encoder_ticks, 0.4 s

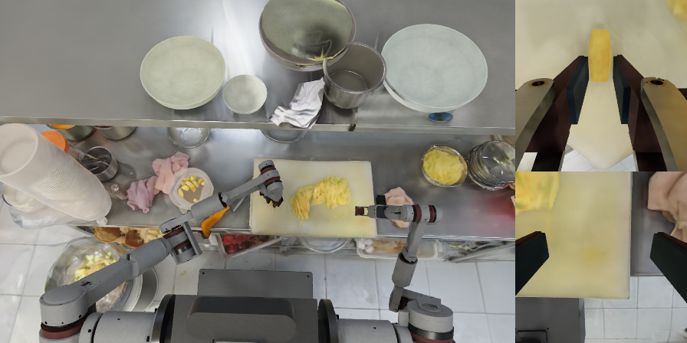R joints 112 -72 -80 -118 21 127 2, 388 -408 102, 26 0 -97, -3 -100 -1, 78. L joints -122 -111 151 -77 -24 105 -36, 428 -60 49, -6 -8 -99, -55 -83 10, 20. Camera 69 -30 1304, 36 2 -93, 3 -100 -1
3327,1230,1132,707,2284,3490,2072,78,660,786,3767,1177,1769,3247,1640,20

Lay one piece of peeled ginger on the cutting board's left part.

3327,1230,1132,707,2284,3490,2072,78,656,789,3769,1176,1762,3244,1637,34
